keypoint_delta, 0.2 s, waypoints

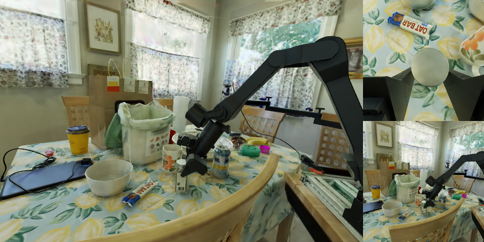R 27 283 509, -50 87 2, 5 0 100, 39. Camera 356, 1 21 98, 100 -7 0

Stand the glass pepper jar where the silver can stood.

R500485501501500503500500493
